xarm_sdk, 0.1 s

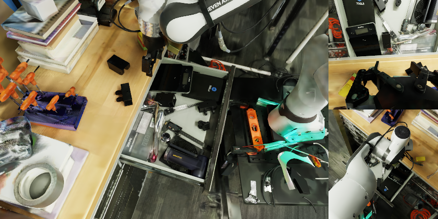R 548 -59 423, 4 3 -100, 28 96 4, 85. Camera 466 479 1037, 4 -51 -86, -100 -8 0
arm.set_servo_cartesian([547.6, -58.6, 423.3, 177.8, 1.5, 163.4])
arm.set_gripper_position(849)

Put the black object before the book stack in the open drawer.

arm.set_servo_cartesian([621.2, -83.8, 432.5, 180.1, -0.3, 154.9])
arm.set_gripper_position(850)
